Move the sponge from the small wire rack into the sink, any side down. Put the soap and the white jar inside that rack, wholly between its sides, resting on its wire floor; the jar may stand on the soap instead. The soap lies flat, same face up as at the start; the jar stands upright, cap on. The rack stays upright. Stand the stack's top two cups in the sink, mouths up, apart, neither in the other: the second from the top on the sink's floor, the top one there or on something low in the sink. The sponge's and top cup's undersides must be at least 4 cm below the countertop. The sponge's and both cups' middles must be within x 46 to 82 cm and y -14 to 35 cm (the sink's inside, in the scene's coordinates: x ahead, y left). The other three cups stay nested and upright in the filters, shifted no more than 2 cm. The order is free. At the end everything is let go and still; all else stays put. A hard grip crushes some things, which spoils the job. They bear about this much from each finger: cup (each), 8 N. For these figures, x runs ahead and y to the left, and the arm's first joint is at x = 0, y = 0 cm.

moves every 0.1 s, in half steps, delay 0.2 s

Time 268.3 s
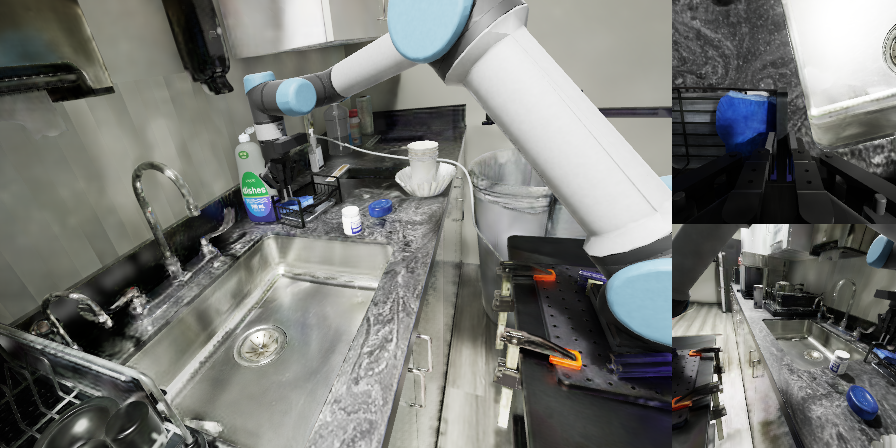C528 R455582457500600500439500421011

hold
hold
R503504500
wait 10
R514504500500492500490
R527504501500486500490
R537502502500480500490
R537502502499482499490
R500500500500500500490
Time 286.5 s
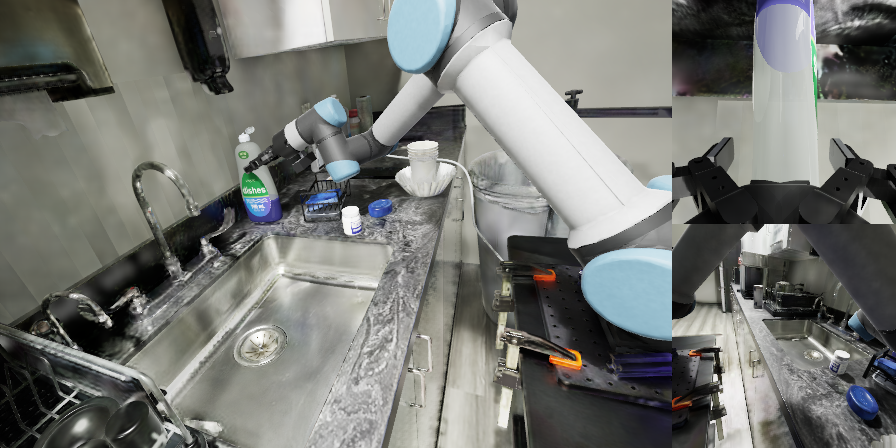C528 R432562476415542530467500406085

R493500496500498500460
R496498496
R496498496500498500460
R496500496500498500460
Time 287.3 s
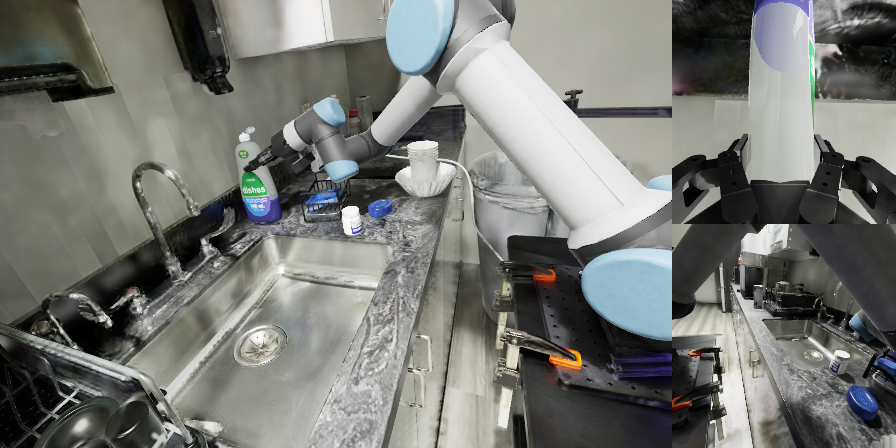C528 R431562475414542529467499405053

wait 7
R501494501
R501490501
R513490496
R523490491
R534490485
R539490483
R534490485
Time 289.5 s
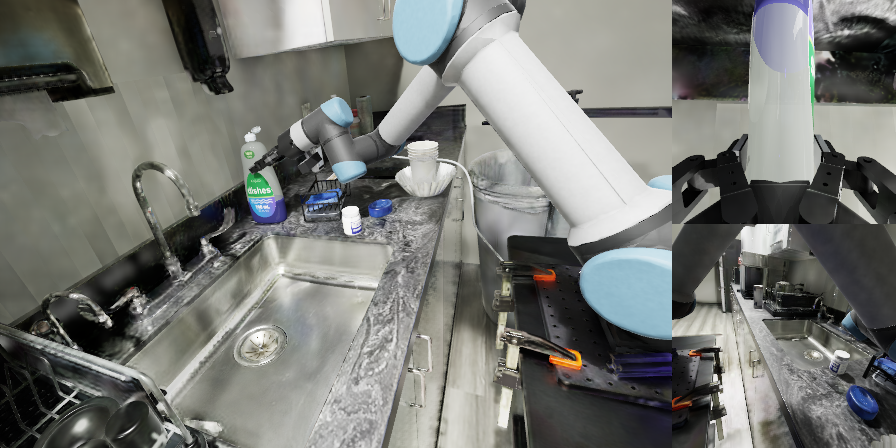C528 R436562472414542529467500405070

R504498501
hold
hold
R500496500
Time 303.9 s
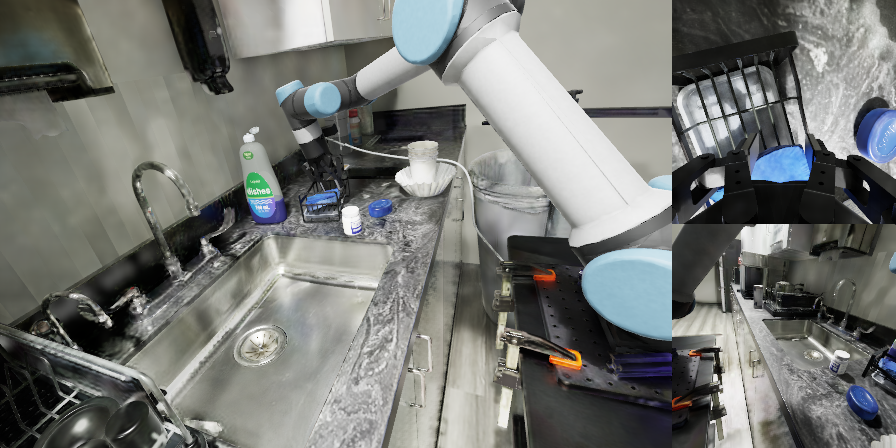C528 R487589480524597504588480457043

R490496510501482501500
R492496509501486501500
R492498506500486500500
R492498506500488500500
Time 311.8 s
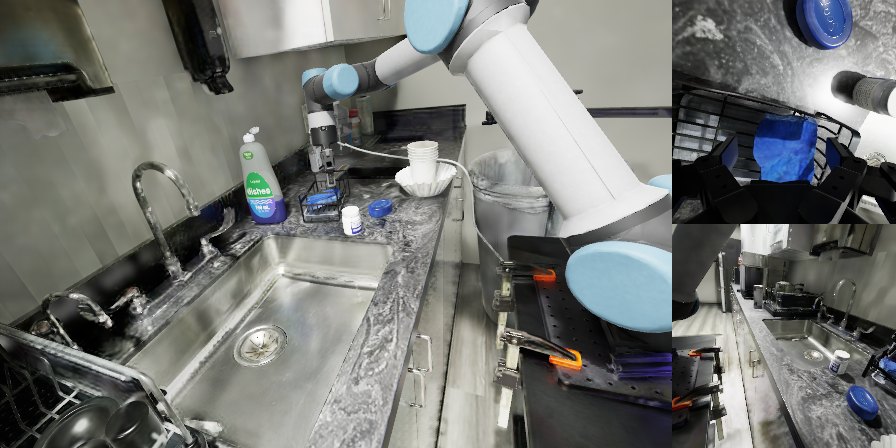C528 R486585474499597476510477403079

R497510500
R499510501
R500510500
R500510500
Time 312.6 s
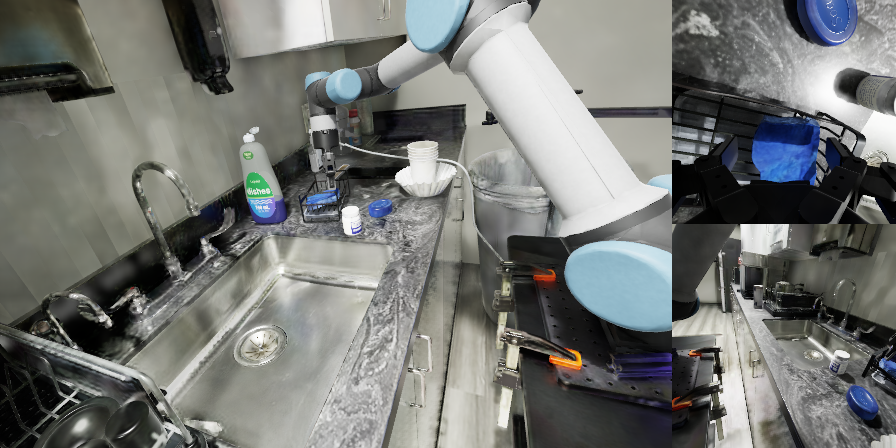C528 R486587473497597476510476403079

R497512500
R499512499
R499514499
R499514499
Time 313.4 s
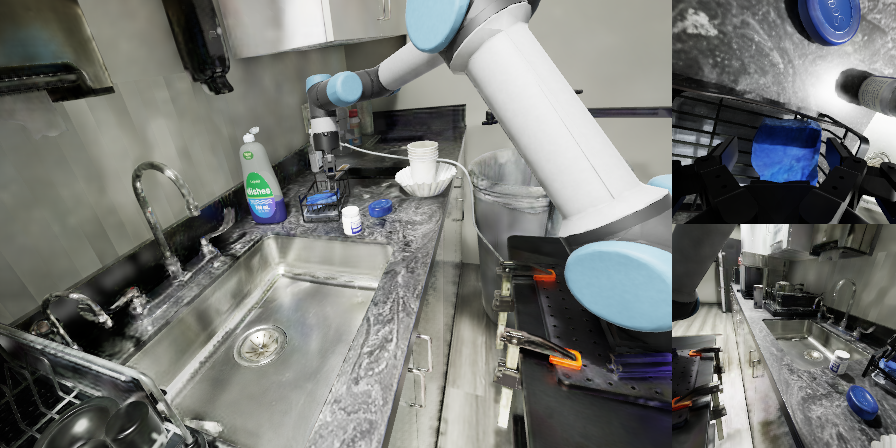C528 R486588473497597476510477403079

R497508500
R497508500
R497508500
R497508500
R497506500
R499504499
hold
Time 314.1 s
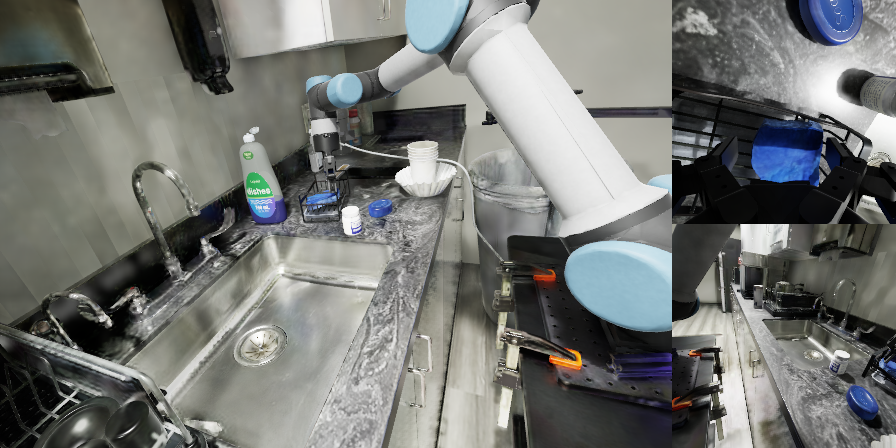C528 R486589473497597476510477403079

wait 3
R500502497
hold
R500504497
R500506497
R500506497
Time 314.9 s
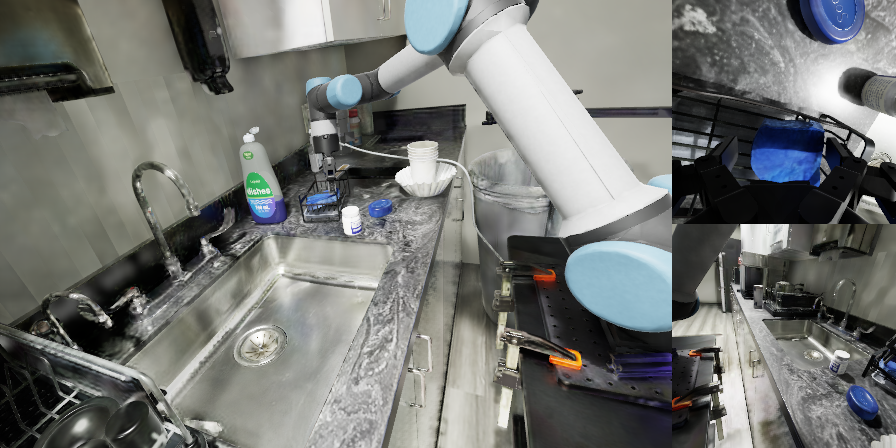C528 R486590473497597476510477403079

R500508497
R500508497
R500508497
R500508497
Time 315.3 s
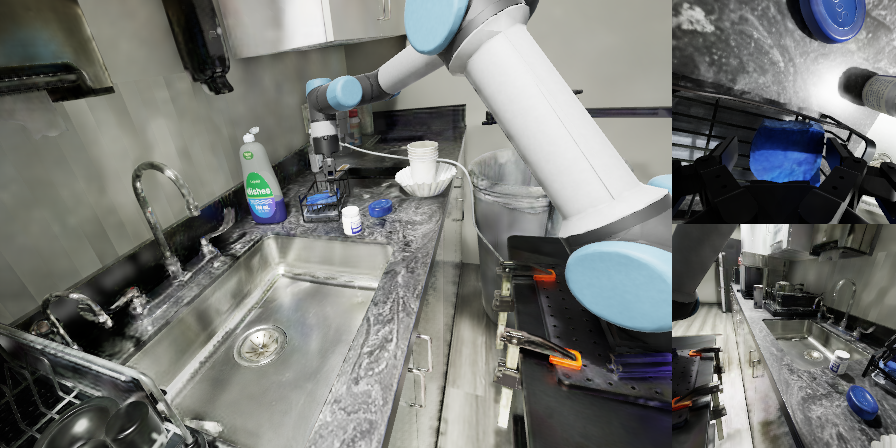C528 R485590472497597476510477403079

R501508499
R501508499
R501508499
R501508499500502500460
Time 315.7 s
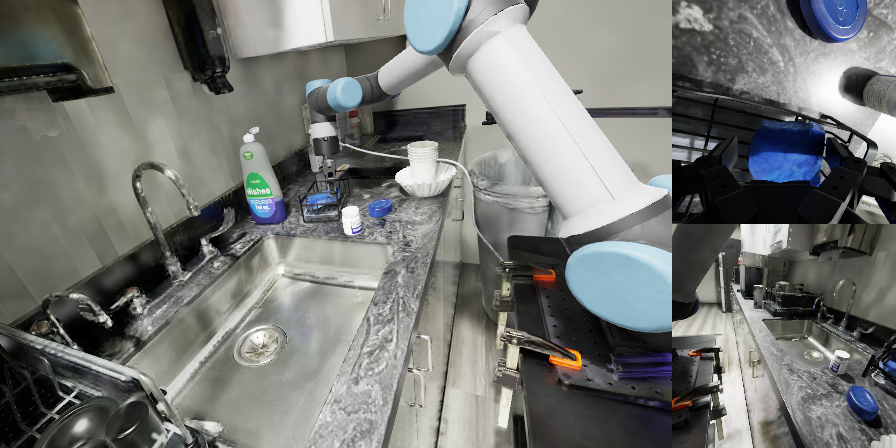C528 R485591472497597476510477403079

R501506499500502500460
R501504499500502500460
hold
R500502500500500500460
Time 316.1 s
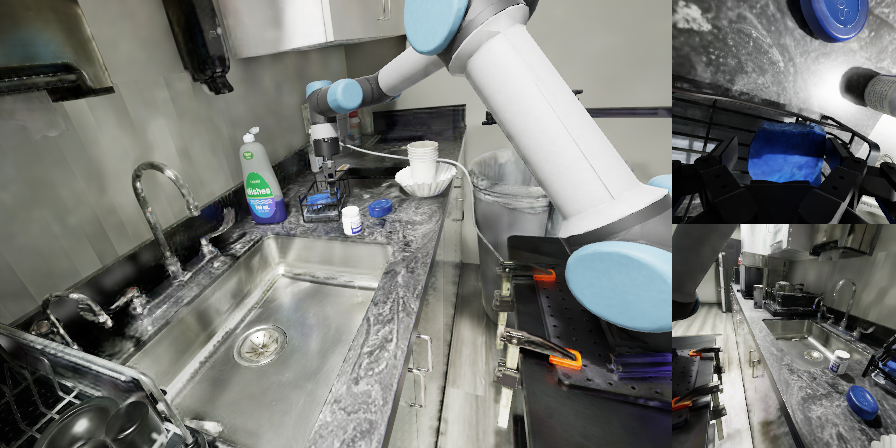C528 R486592472497597477509477403068

R500500500500500500460
R500500500500500500460
R500500500500500500460
hold
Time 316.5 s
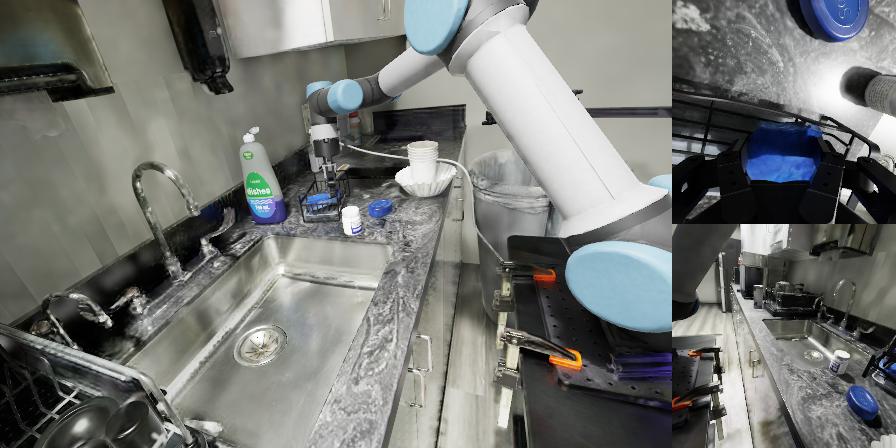C528 R486592472497597477509477403054

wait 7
R500494500501498493490
R500488500503498483490
R500484506504490476490
R499480510505484472490
R499484513504478476490
R499486516503476483490
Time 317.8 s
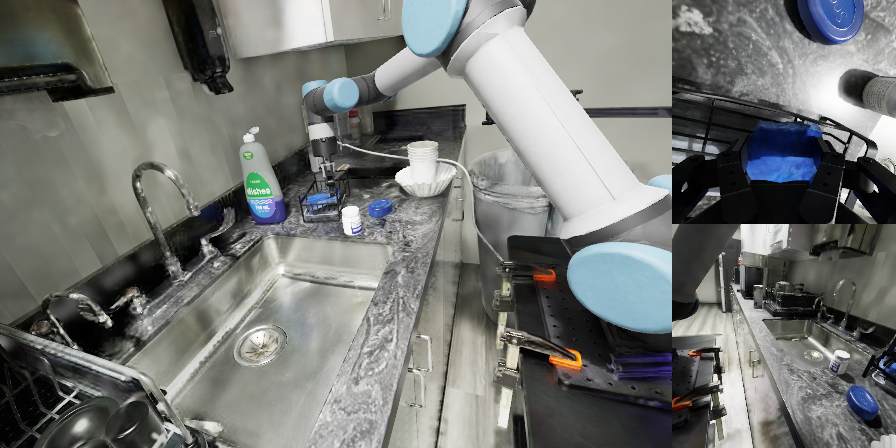C528 R485591472504597478510477403054

R500492514503476489490
R500494514501478493490
R500496514500480494490
R500498511501482496490
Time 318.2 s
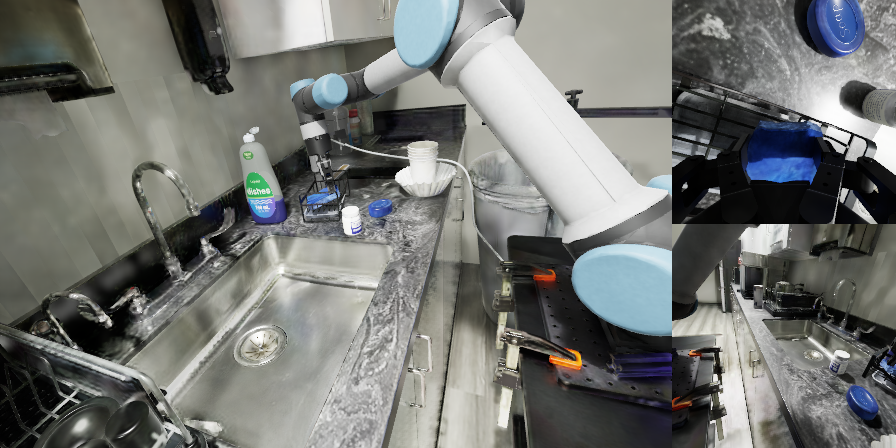C528 R485589474513597480517478404054

R502498510500486497490
R503498508500488497490
R503498508501490499490
R504498510500490500490
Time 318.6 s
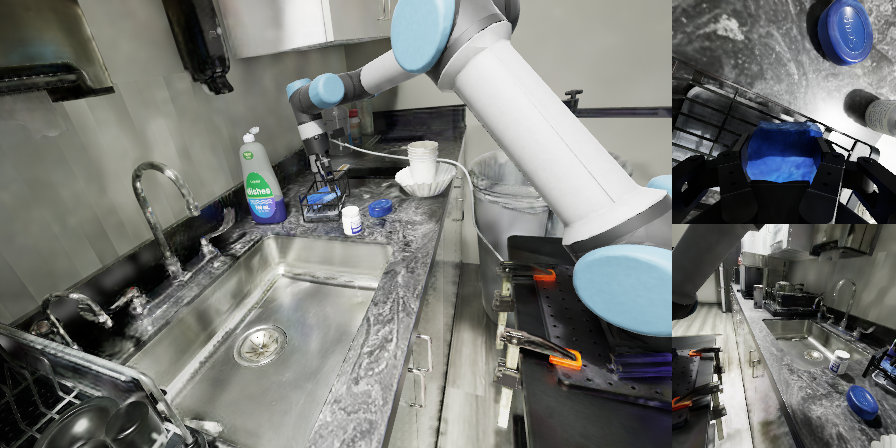C528 R485589475515597481524478405054

R506498508500490500490
R506500508500492500490
R506500508500492500490
R506500511501492499490
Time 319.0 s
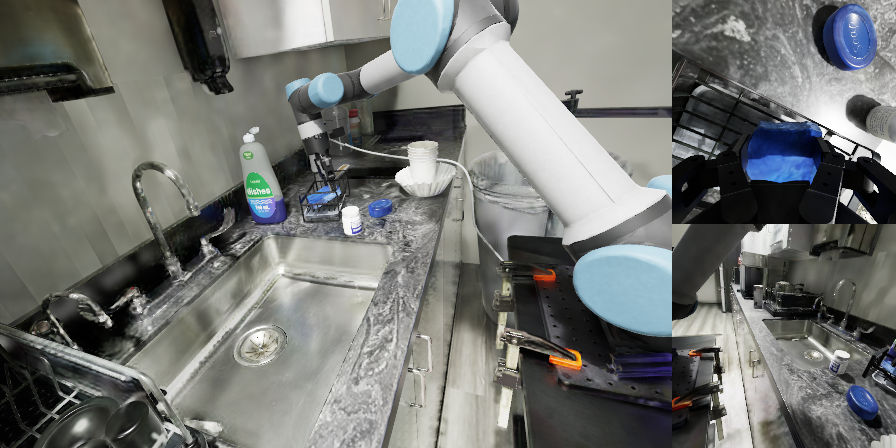C528 R486589476516597482527478406054

R506498511501492499490
R507498513501492499490
R506498511500492500490
R506500508
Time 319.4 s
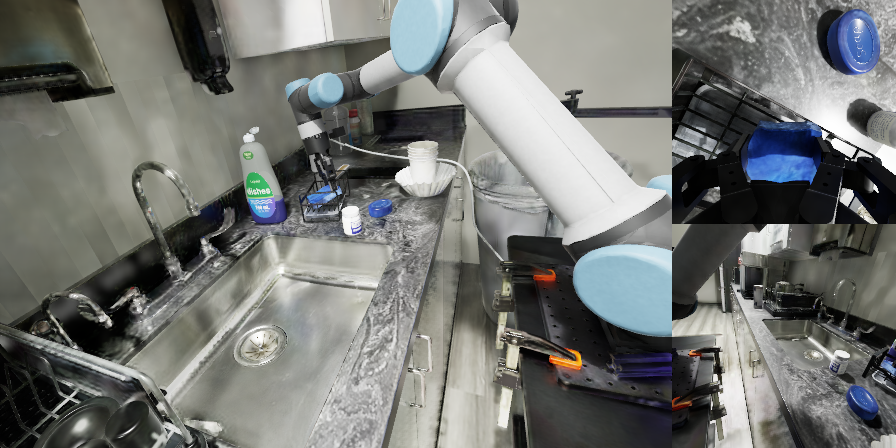C528 R486589477517597482530478407054

R504500507
R506500506
R506500506
R506500506
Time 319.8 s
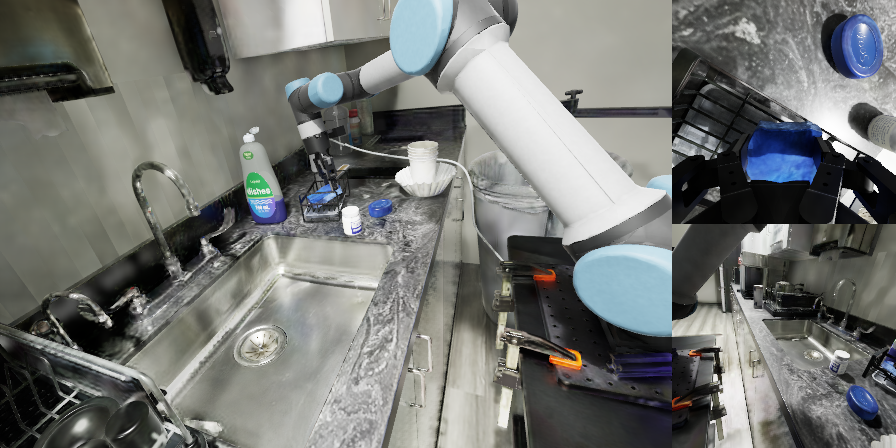C528 R486589477517597483533478408054

R504500504
R504500504
hold
hold
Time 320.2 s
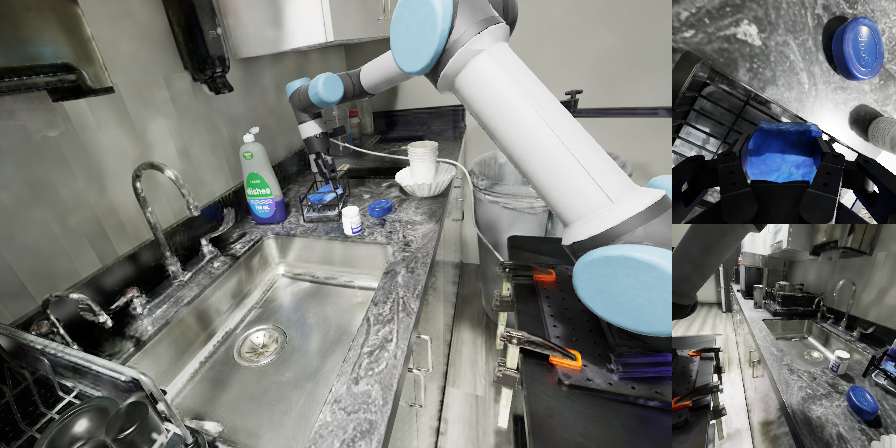C528 R487589478517597483533478408054

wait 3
R500490503500496500490
R503482508500492500490
R501470507503492508490
R500462506506492517490
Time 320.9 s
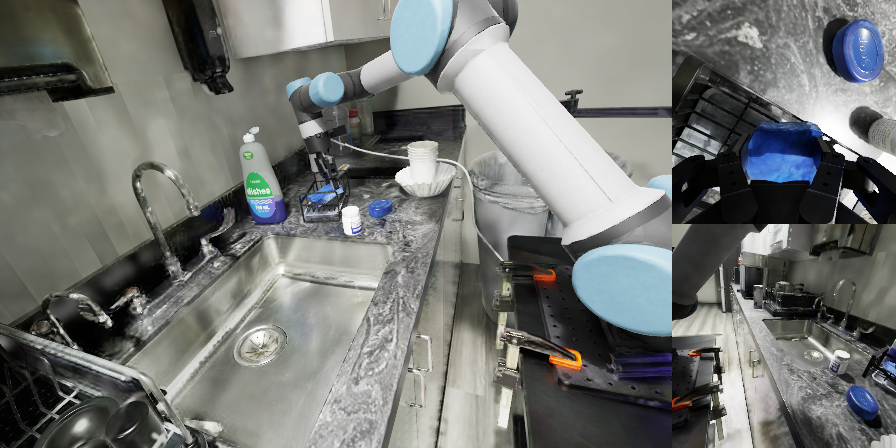C528 R487588478517597483533478408054

R500460503507494521490
R497454500509496528490
R496450499510498532490
R496452499509498531490
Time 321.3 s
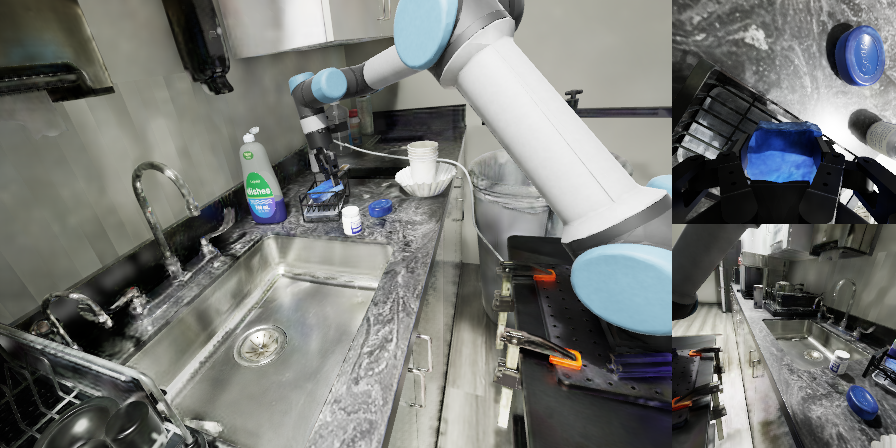C528 R487585479512598485538481409054

R496450499510498532490
R496448499509498534490
R496452499509498531490
R497462497507498524490
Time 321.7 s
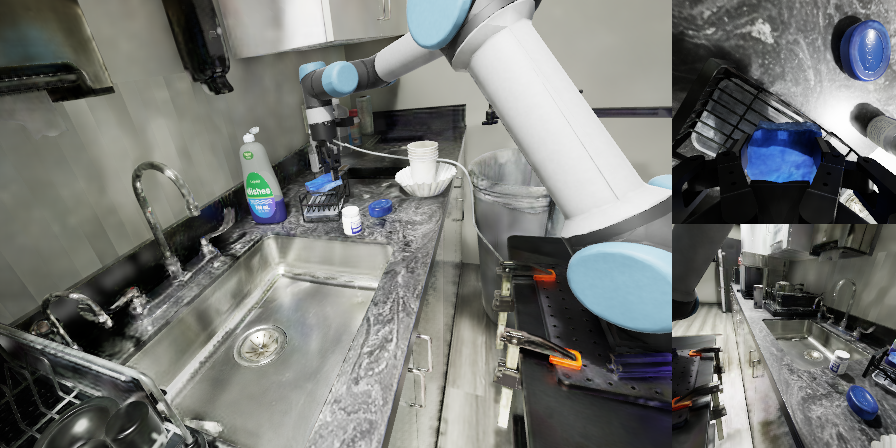C528 R487580479499599488540490409054

R497472497506498517490
R497480497504498510490
R499486499503500506490
R499490499
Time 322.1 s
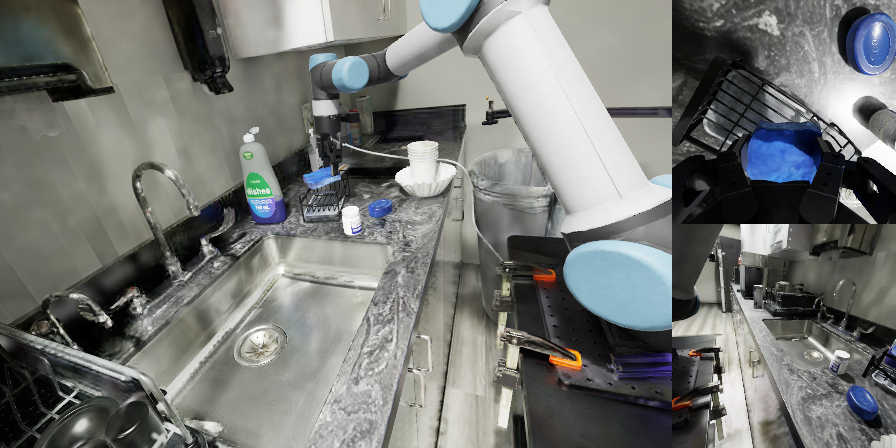C528 R487576479490599491541496409054

R499490499
R499492499
R499494499
hold
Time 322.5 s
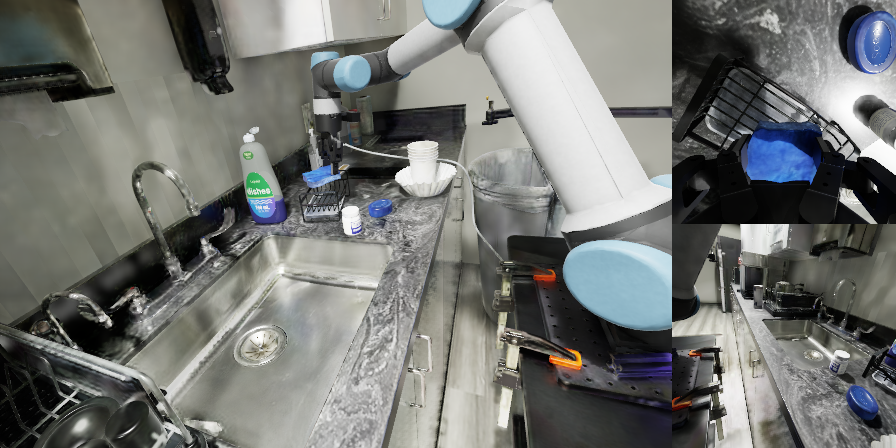C528 R487576479489599492541497409054

hold
hold
hold
hold
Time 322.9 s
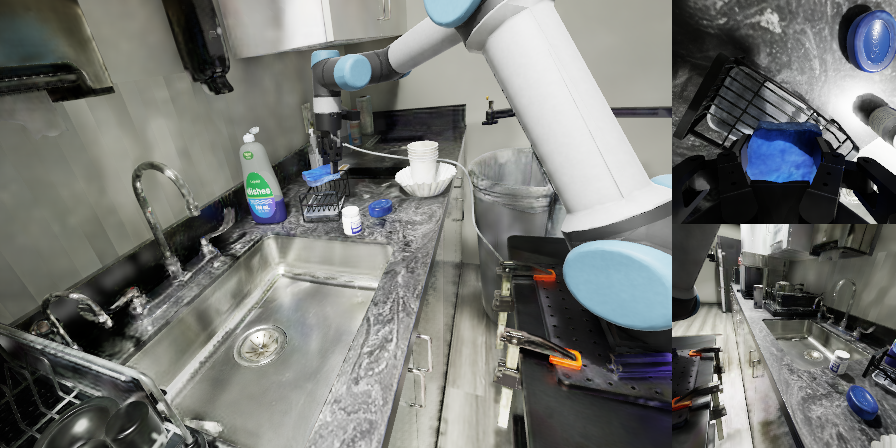C528 R486575478489599492541497409054

R477504463
R425512371
R373520247
R383518262
R410514309
R411518251
R434514307
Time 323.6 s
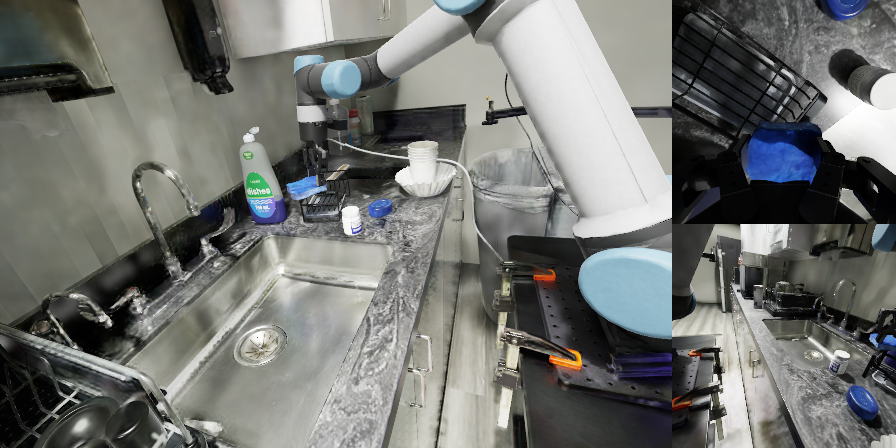C528 R474577454489599492541497409054

R434518250
R451516276
R468512335
R483508397
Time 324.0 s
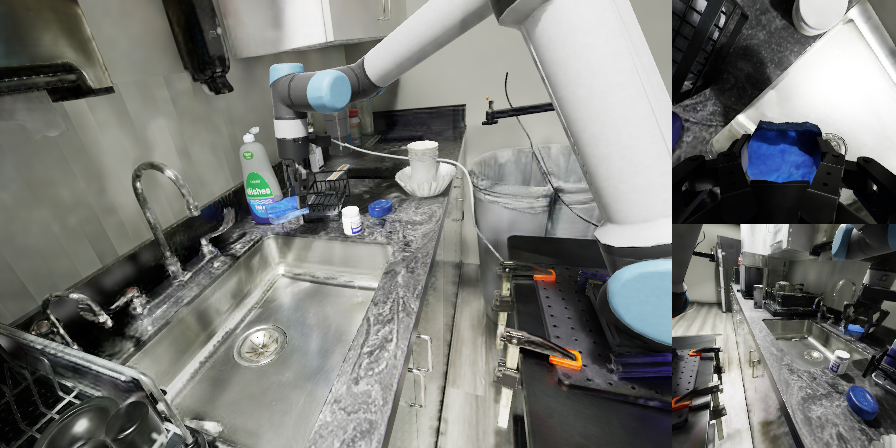C528 R464579425489599492541497409054

R494504455
R498502490
R502500510
R502498518
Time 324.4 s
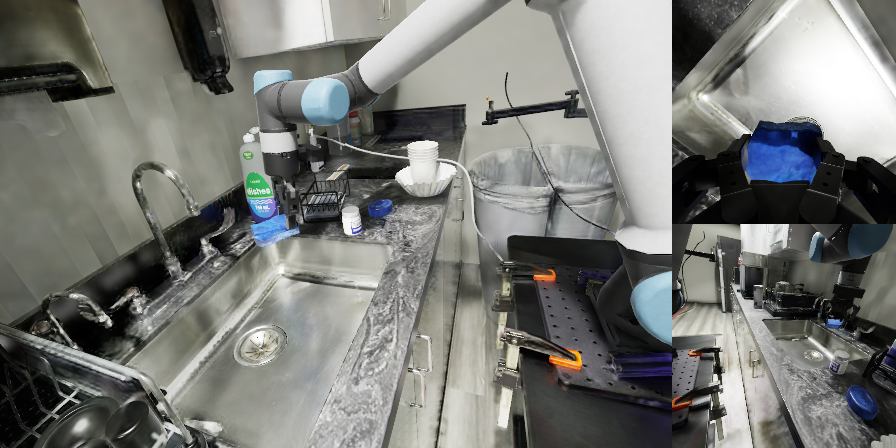C528 R462580410489599492541497409054

R503498520
R502498518
R502500516
R502502510
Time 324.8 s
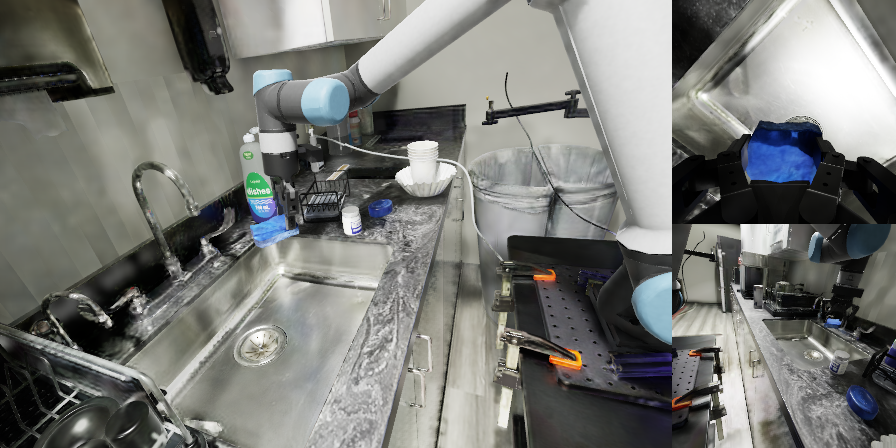C528 R462580411489599492541497409054

R501504504
R500504500
R500504497
R500502494
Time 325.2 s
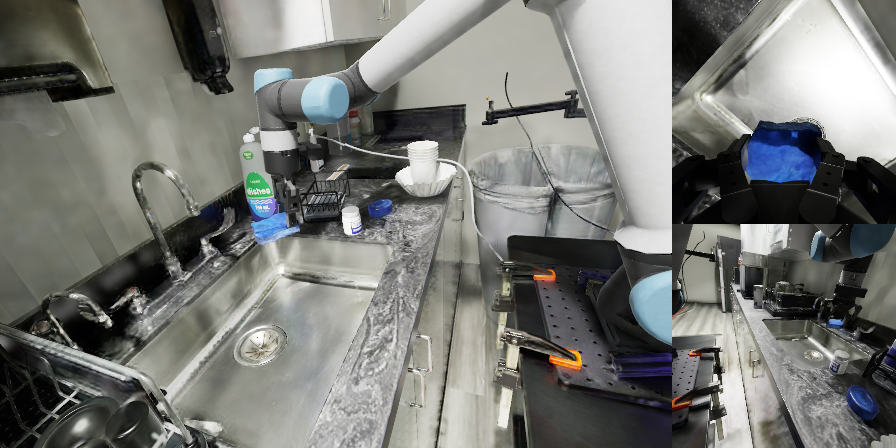C528 R462580413489599492541497409054

R500502494
R500500494
R500500497
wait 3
R496516499
R487560499
R479622496
R473692490
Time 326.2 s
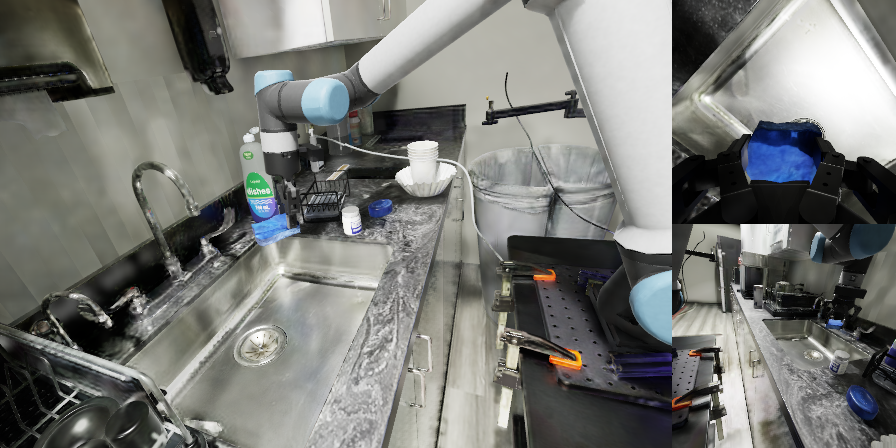C528 R462581413489599492541497409054

R476748479
R483708480
R493724470
R502724463
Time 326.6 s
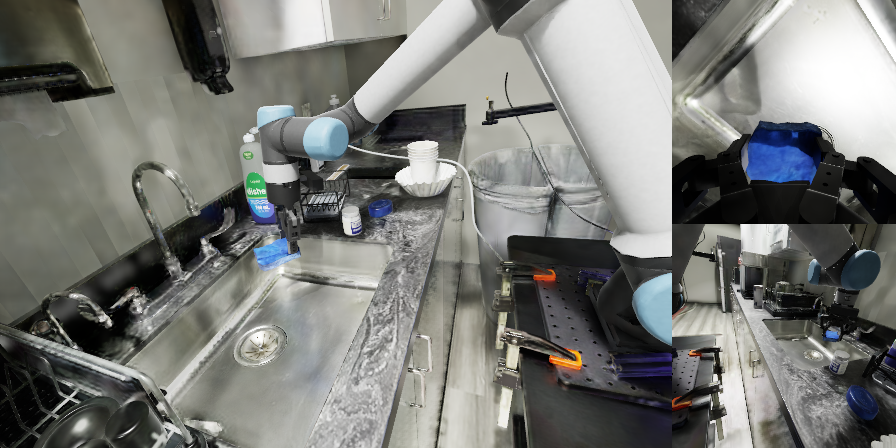C528 R459604411489599492541497409054

R511716457
R514682460
R512626470
R510578482
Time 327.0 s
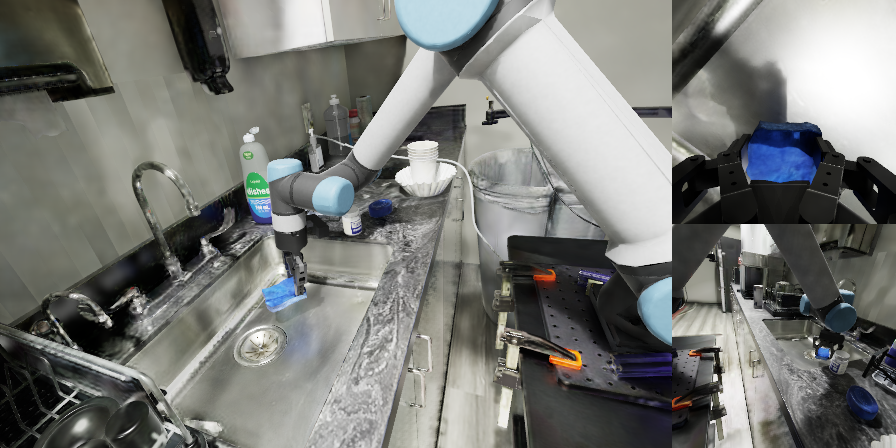C528 R459629407489599492541497409054

R507542490
R504522496
R501512499
R503506500
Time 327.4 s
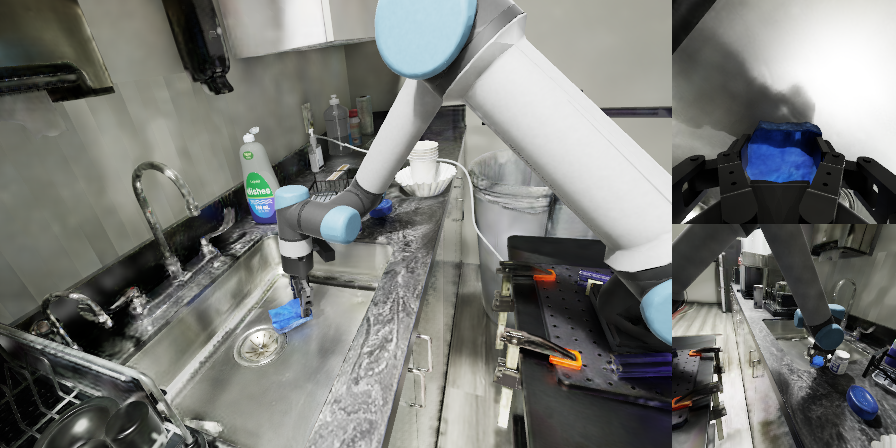C528 R460638405489599492541497409054

hold
hold
hold
hold
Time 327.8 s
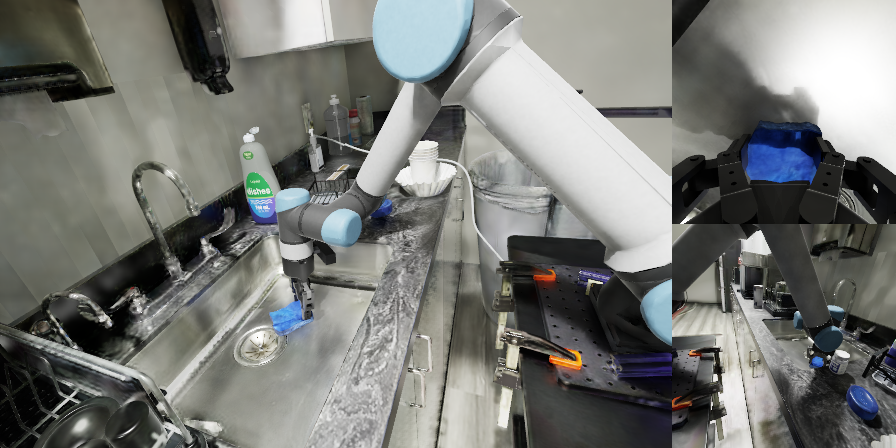C528 R460639405489599492541497409054

R500498500500500500521
R500498500500500500521
R499498501500500500521
R499498501500500500521
R499498501500500500521
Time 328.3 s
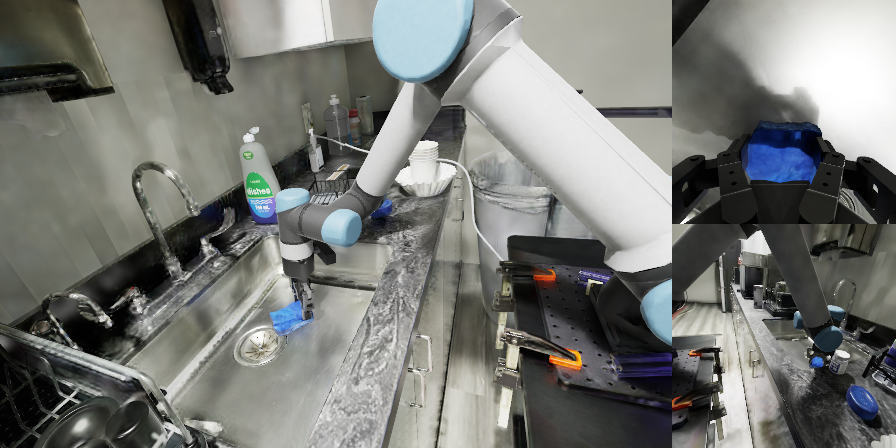C528 R460639405489599492541497409054

R499498501500500500506
hold
hold
hold
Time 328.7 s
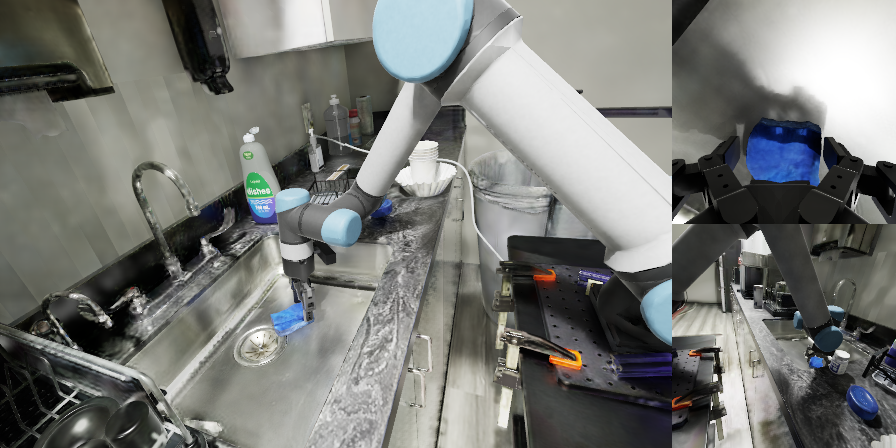C528 R460639405489599492541497409075

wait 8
R497476503
R493418504
R490346507
R494280506
R501252499
R508278494
R510340493
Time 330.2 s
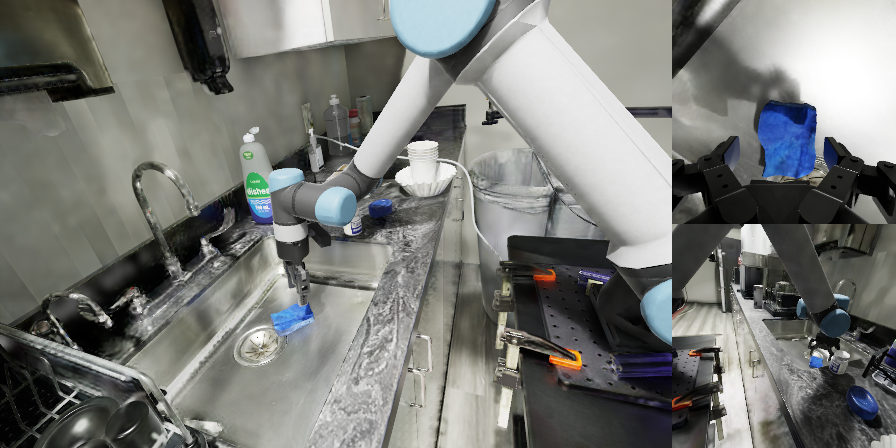C528 R459620406489599492541497409075

R508400494
R506446497
R501474499
R501488499
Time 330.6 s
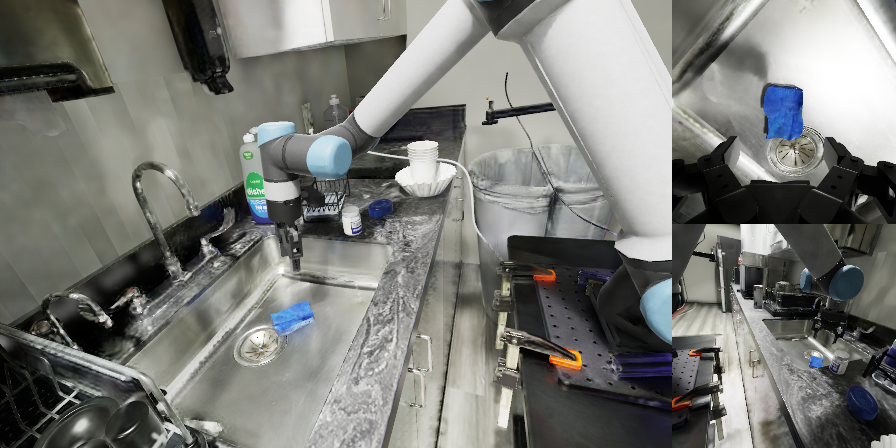C528 R460601405489599492541497409075

R500494500
hold
hold
hold
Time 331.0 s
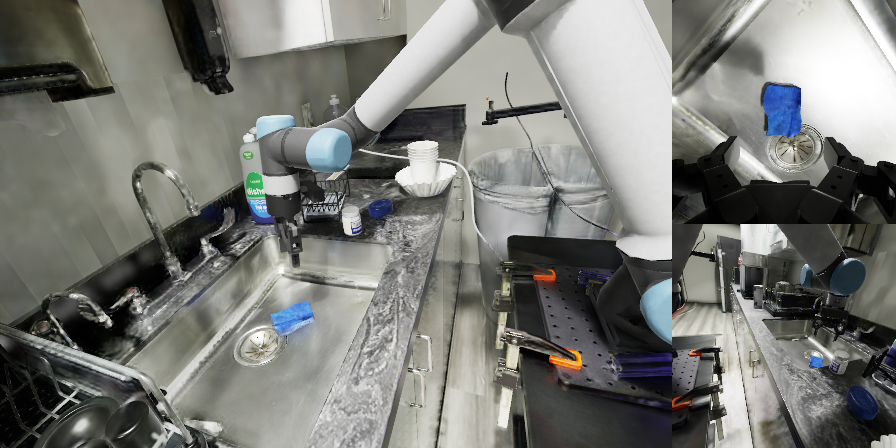C528 R460599405489599492541497409075

hold
R503500503500498500500
R509498511501492501500
R517492522503484500500
R530484535506476500500
R544476549507466499500
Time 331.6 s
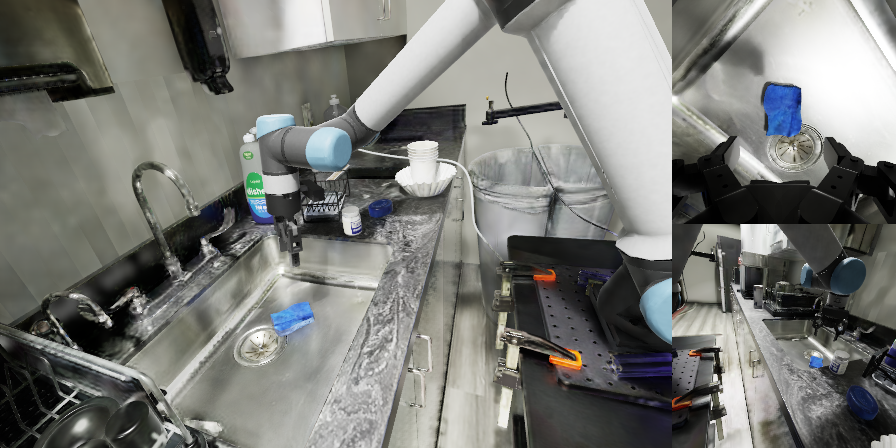C528 R460599405489599492543497410075

R557470562508458497500
R570464571510450498500
R580460578511444497500
R589458584510438496500
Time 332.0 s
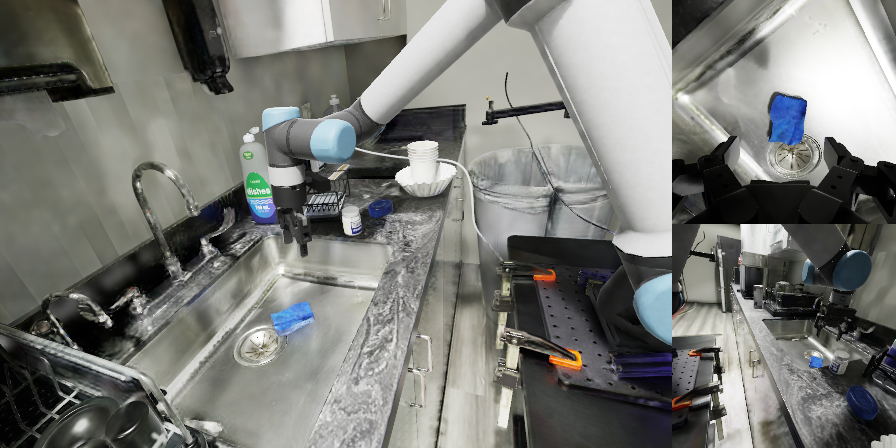C528 R465596412490599494556500417075

R596456585511434494500
R600454584510432493500
R603454581510432493500
R604454577507432493500
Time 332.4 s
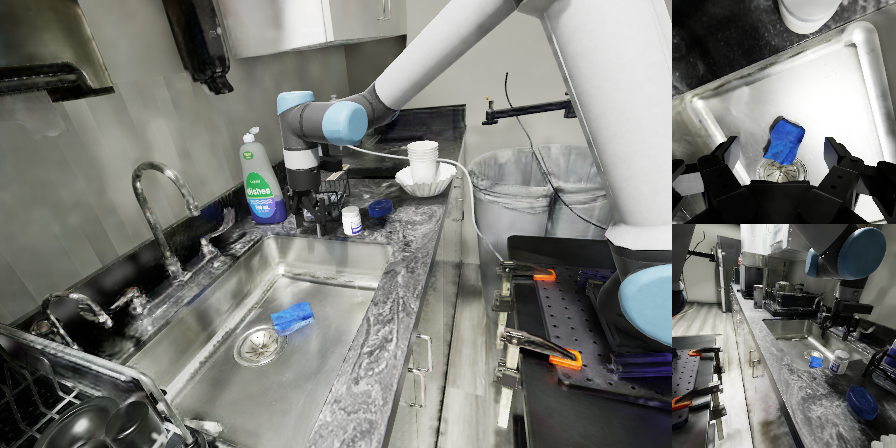C528 R476590422493600496575503434075

R601456571507434493500
R595460563507438493500
R588464556504444493500
R577470544504452493500
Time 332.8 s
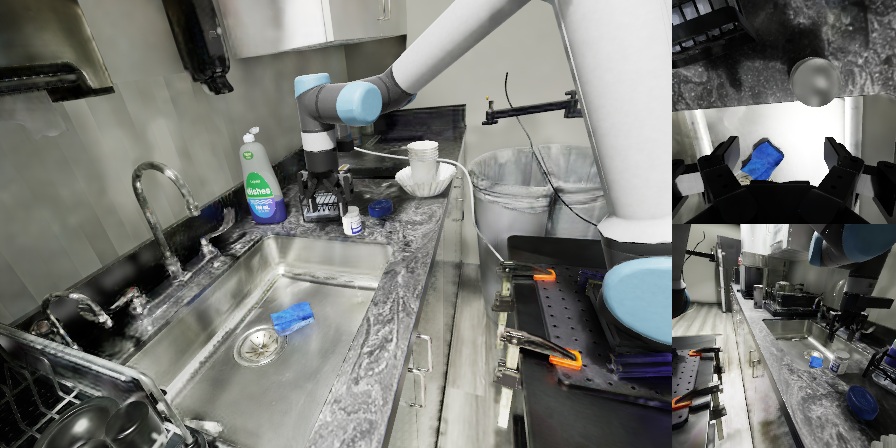C528 R487584431497600498591502458075

R564478535503462494500
R548484525501472496500
R533492515500482497500
R520496508500490497500
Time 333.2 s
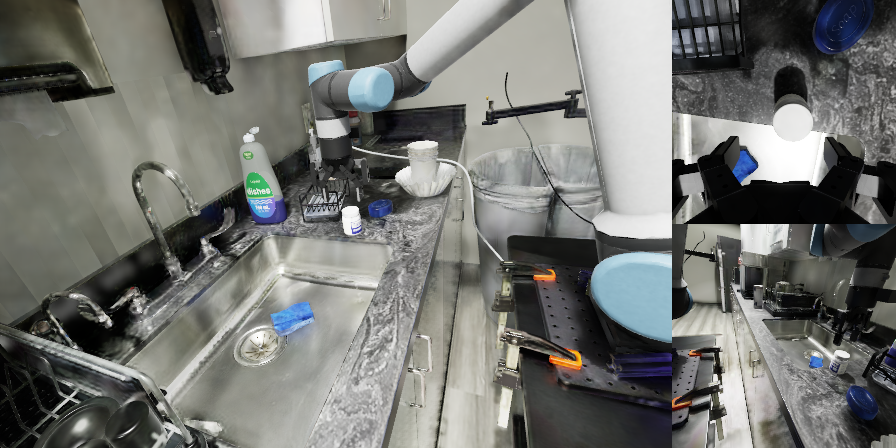C528 R496580436499600500597501477075

R513500504
R507502501
R506502500
R504502501
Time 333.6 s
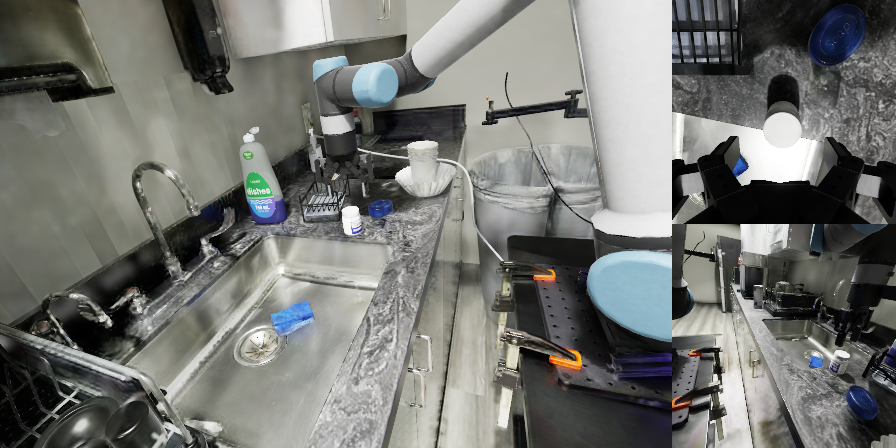C528 R498580437500600500598500481075

R503502500
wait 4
R499530501
R496586504
R496614504
R496602504
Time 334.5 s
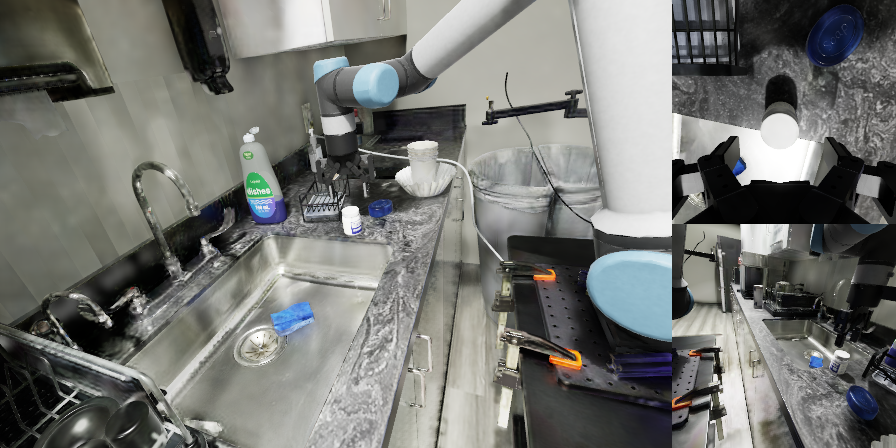C528 R498581437501600500598499481075

R497574503
R499544501
R499524501
R499514501
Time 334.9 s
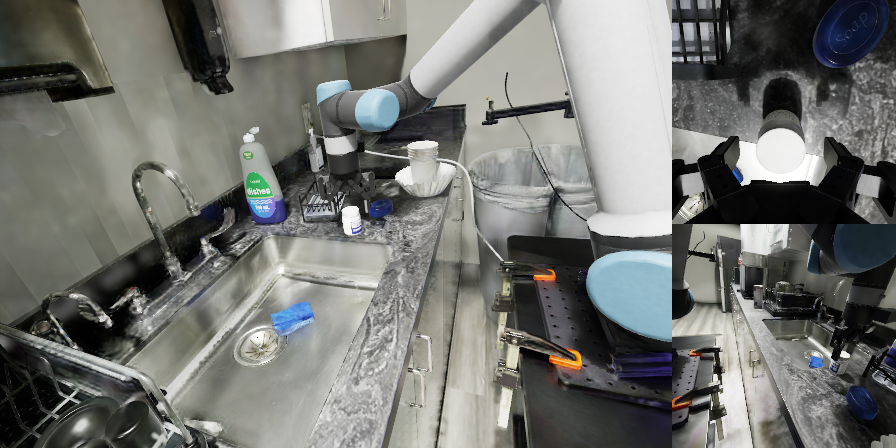C528 R498592438501600500598500481075

R499508501
hold
hold
hold
